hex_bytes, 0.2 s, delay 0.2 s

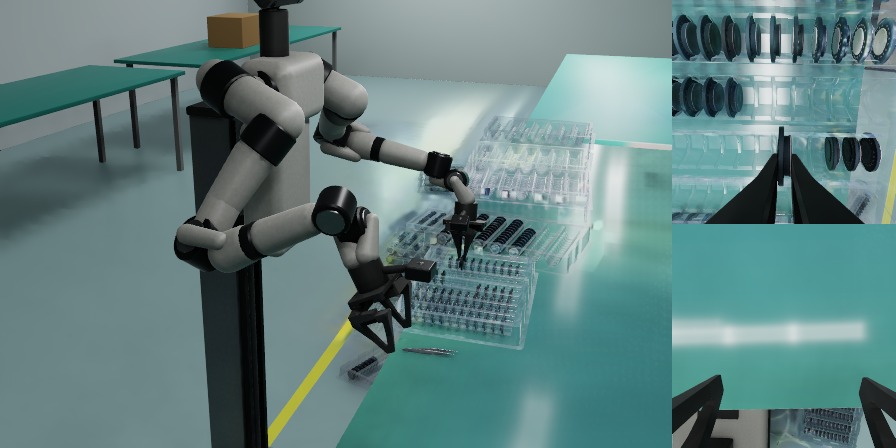R 101 601 1117, 43 89 -17, -37 0 -93, 89. L 318 731 1769, -6 97 -24, -95 2 31, 9. Base. Camera 830, 0 34 94, 100 0 0

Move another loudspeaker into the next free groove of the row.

80080080080080080001077588D8AD7DE7FF7E3F41800800800
